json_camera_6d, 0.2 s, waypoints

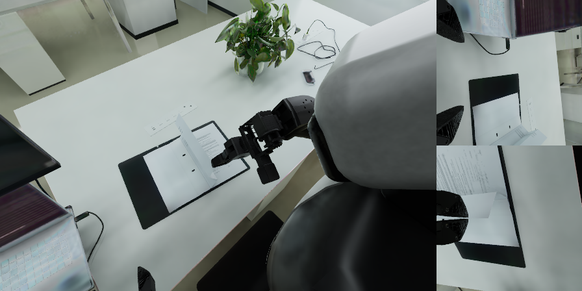R -13 68 701, -55 44 70, -75 11 -66, 1. L -227 296 457, -38 -29 88, 89 -37 26, 92. Camera 798, 0 -55 -83
{"right": {"position": [-0.013, 0.068, 0.701], "rotation": [0.367, 0.890, -0.271, -0.746, 0.108, -0.657], "gripper": 0.001}, "left": {"position": [-0.227, 0.296, 0.457], "rotation": [-0.245, -0.885, -0.396, 0.892, -0.366, 0.265], "gripper": 0.092}}

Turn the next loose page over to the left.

{"right": {"position": [-0.025, 0.073, 0.696], "rotation": [0.378, 0.888, -0.262, -0.749, 0.127, -0.650], "gripper": 0.000}, "left": {"position": [-0.227, 0.296, 0.457], "rotation": [-0.245, -0.885, -0.396, 0.892, -0.366, 0.265], "gripper": 0.092}}
